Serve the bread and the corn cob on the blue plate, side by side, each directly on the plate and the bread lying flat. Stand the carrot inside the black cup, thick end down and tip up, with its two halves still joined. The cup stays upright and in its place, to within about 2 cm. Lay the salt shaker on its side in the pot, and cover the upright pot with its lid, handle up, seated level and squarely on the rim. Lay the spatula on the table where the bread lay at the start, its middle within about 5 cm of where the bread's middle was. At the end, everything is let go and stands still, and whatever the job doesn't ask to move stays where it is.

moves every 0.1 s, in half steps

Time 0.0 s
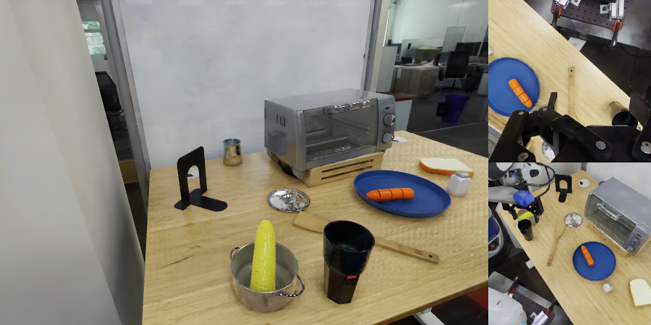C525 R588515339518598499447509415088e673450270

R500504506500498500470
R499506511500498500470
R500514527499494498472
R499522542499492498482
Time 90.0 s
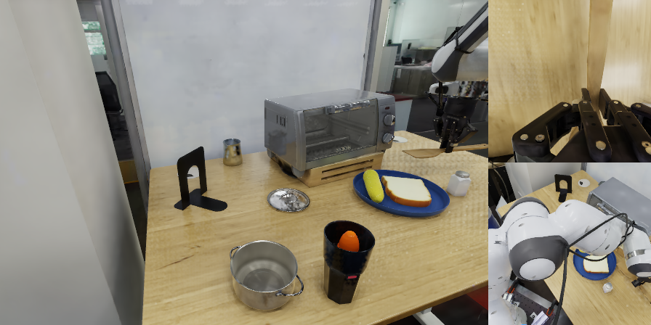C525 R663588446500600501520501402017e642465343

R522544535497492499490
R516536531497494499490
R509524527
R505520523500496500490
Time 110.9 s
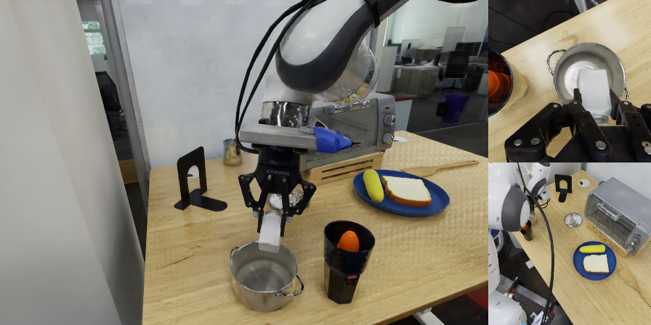C525 R509580341486592464403493521036e613461319

R483506478491508490490
R485506480491508490490
R484506478491508490490
R484506476491508490490
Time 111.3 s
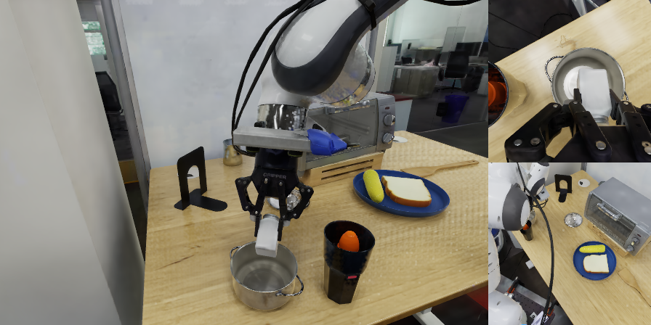C525 R508581339486592463403495524036e612462319

R484506476491508492490
R486506477491508492490
R488506481491506492490
R489504485494506494490
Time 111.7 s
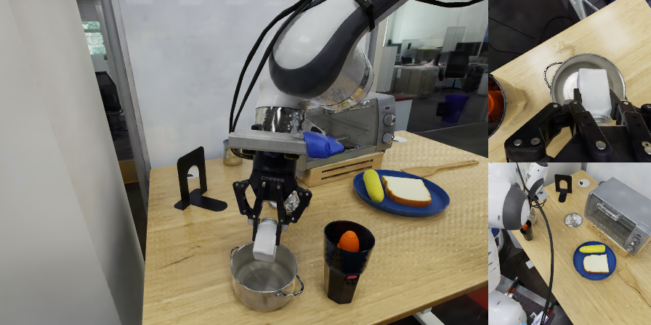C525 R507581337486591462403496526036e611462319

R490504488494504494490
R490502488494504494490
R491502490494504494490
R491502490494504494490
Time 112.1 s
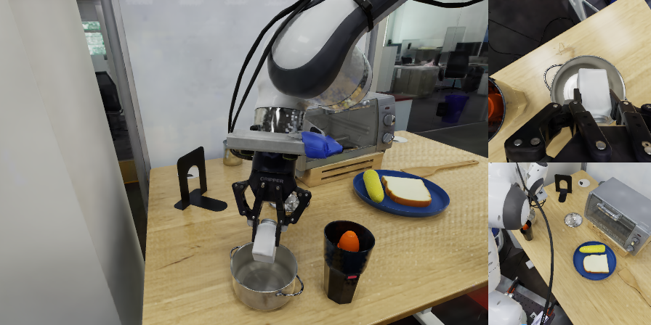C525 R507581336487591461404498527036e611462319

R491504492494502496490
R495504497
hold
hold
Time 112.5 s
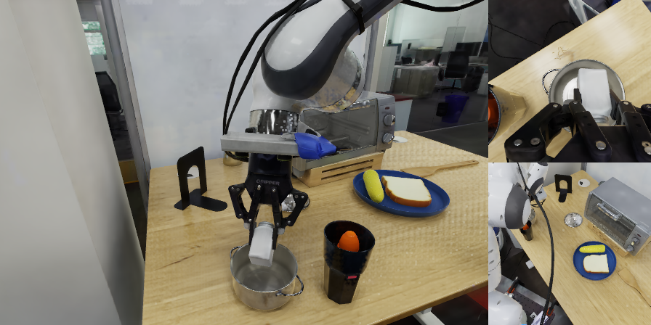C525 R506582335488590459404500528036e609463320

hold
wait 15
R504500499
R504502499
R504502499
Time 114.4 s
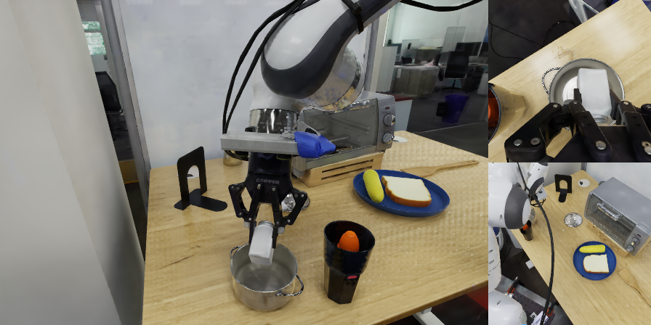C525 R506581336488590459404500528036e609463320

hold
hold
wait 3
R498508501
R497518499
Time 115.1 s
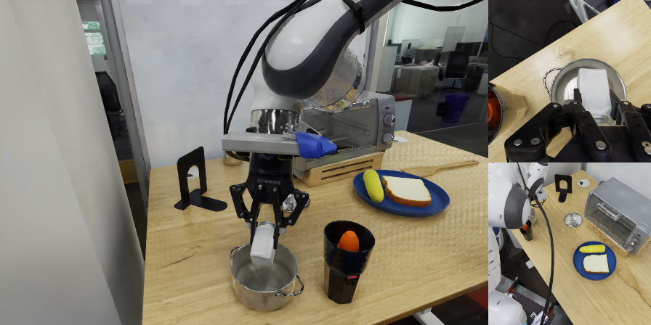C525 R506582335488590459404500528036e610463320

R496540499
R494558500
R490556503
R487558504
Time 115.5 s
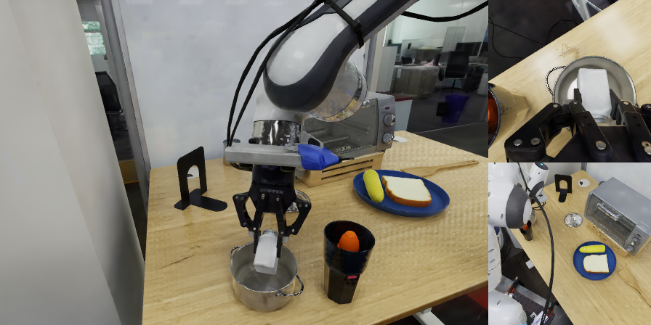C525 R508586335489590459404501528036e609464320

R485554505
R482550504
R484546503
R484536503
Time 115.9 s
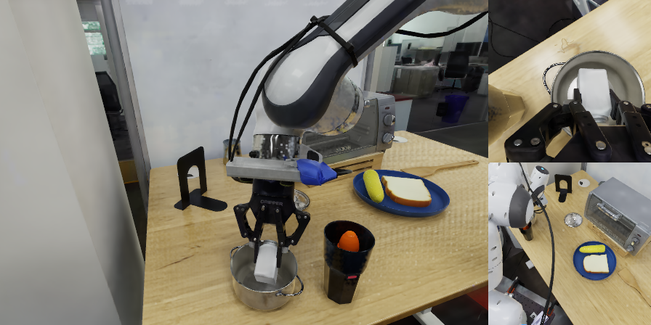C525 R508592335489590459404502528036e606467322

R484530503
R485528505
R485530505
R485532505
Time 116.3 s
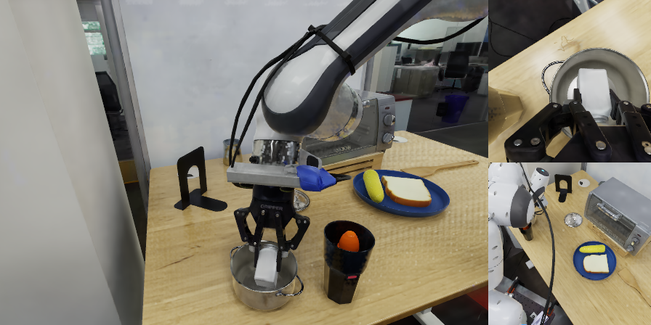C525 R508595335489590459404501528036e605468322

R484532503
R484530503
R484524503
R482518504
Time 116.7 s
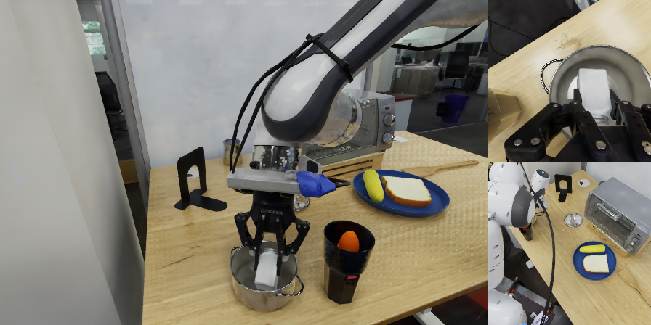C525 R508597335489590459404502528036e605469323

R482516504
R482514504
R484512503
R487510504
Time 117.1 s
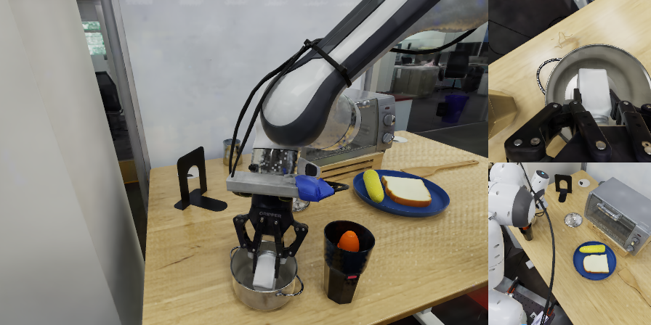C525 R507598335489591459404500528036e604469323

R490504503
R493502504
R496498501
hold
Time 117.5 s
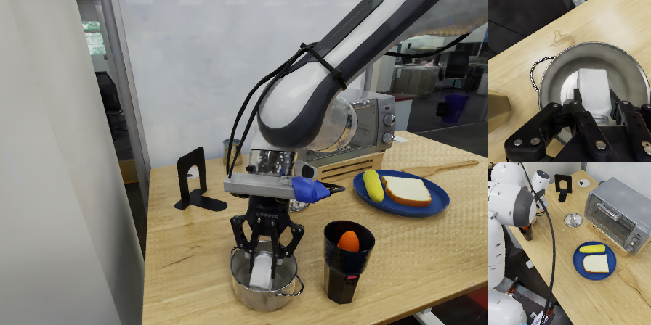C525 R506599336488590459404500528036e603470324

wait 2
R504498499
R504498499
R504498499
R504498499
R504498499
R504498499
R504498499
R504498499
R504498499
R504498499
R504498499
R504498499
R504498499
R504498499500500500514
R502498499500500500509
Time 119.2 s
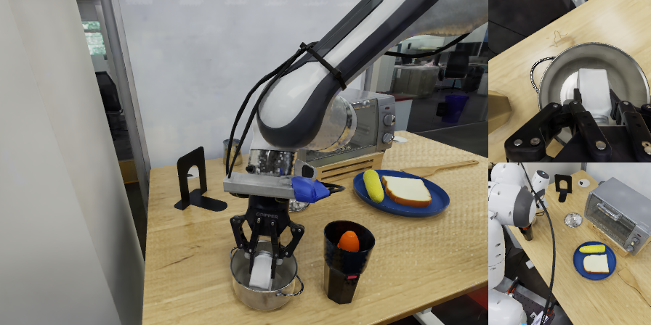C525 R506599335488590459404500528039e603470324

R502498499500500500509
hold
hold
hold
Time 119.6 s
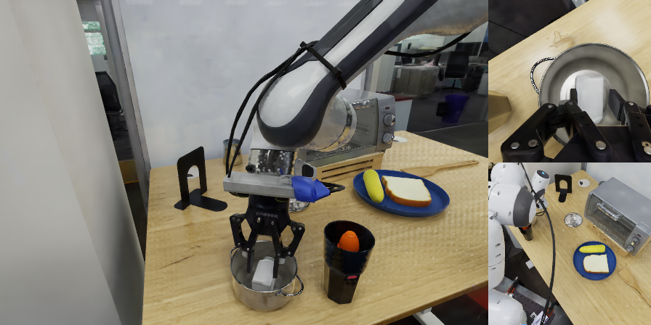C525 R506598335488590459404500528045e603470323

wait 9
R501498502
R501494502
R501482504
R502472506
R506456511
R507444515501502497500
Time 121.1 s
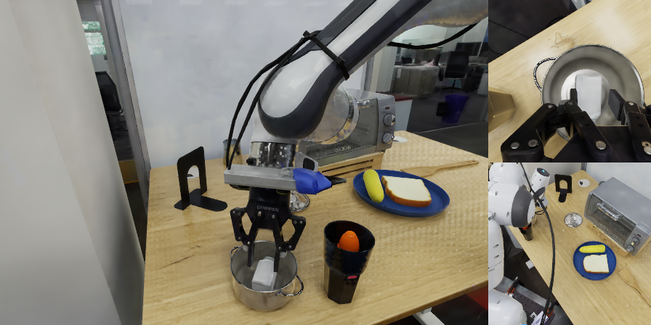C525 R506595336488591459404500527045e605468323

R511440528501508497500
R514440537503514495500
R520456555506526492488
R523470566506534487488
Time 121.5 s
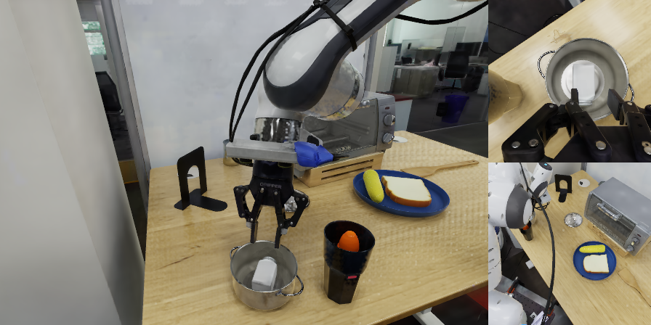C525 R508586343486591462406500534038e608465321

R529486577508540485490
R531496585510544484500
R532504588511544482500
R531506591513546481500
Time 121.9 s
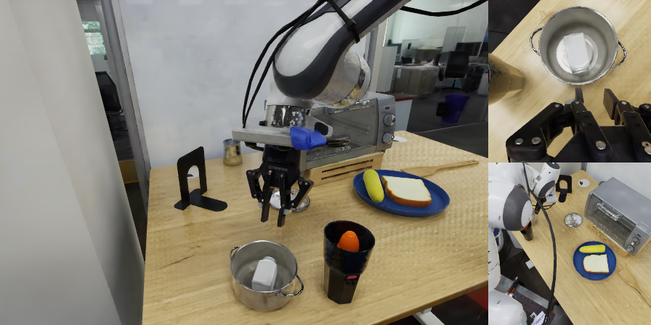C525 R513584355484593467416505554032e610463321

R527508592515546481500
R523510591515546482500
R517510593518546484500
R514510596518546484500
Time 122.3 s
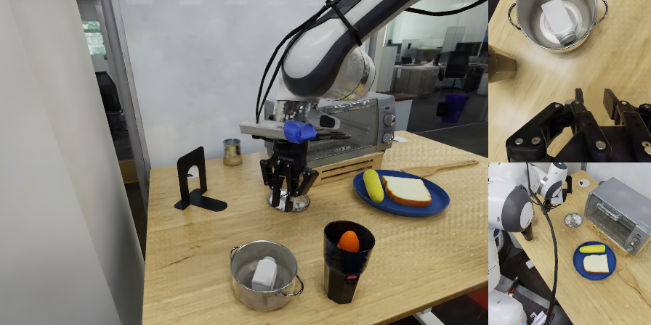C525 R519585368486596475431508572032e611463322

R513512599518546484500
R511514601518546484500
R509518602517546482500
R508524604517546482500
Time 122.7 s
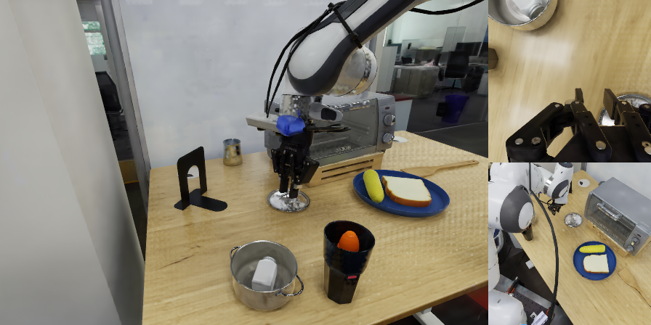C525 R524584382488598484450508586032e611464322

R504530606517546482500
R503532602517544482500
R496530579514532485500
R493532569513528488500
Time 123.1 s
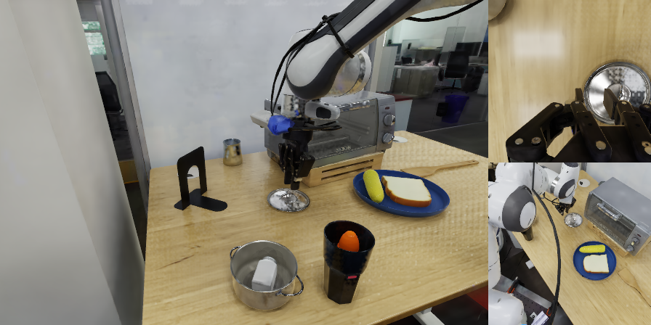C525 R528586394492599491470506595032e608467324

R493532563513526488500
R494530561513526488500
R492528553511520488500
R490528547509516489500
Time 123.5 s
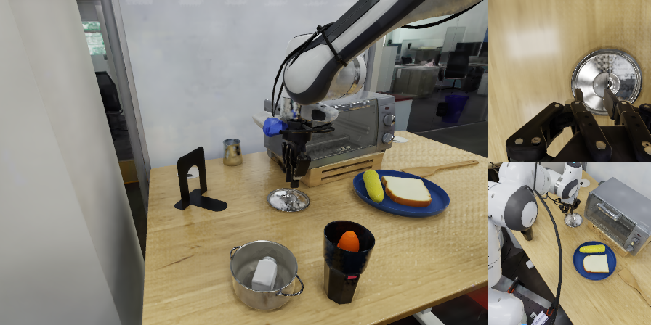C525 R529588400494600494482504598032e606469326

R490526541510514491500
R491526538510512491500
R492524534510512491500
R491522530508510491500
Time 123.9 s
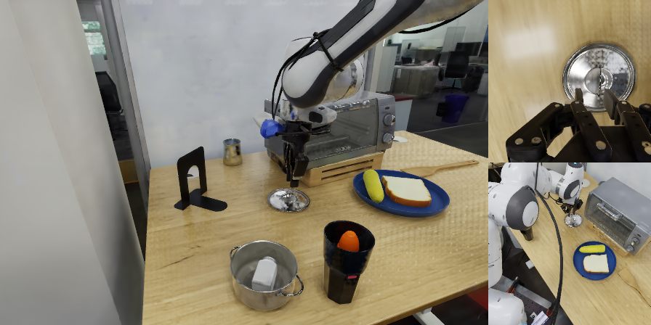C525 R530590403496600496488503599032e605471327

R489522531508508491500
R489524531508508491500
R490524526508506491500
R488522523508506491500
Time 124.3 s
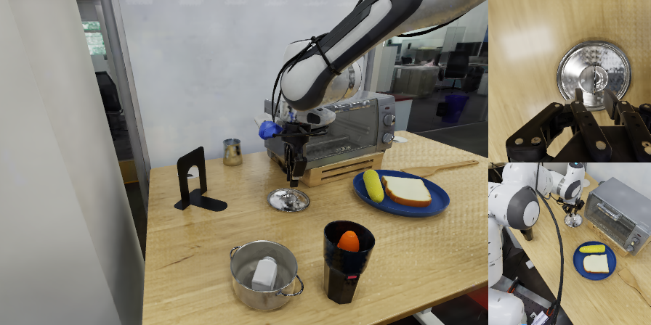C525 R530591405497600497492502600032e604472327

R489520518506504492500
R487518517506502492500
R488516516506500492500
R488514516506500494500
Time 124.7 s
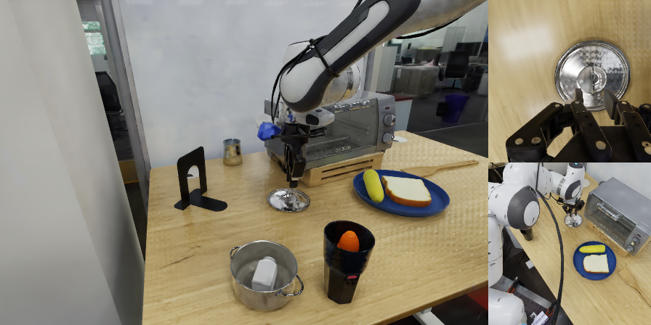C525 R530591406497600498493502600032e603473327

R490514514506500494500
R489514512504500494500
R492510509
R496506506
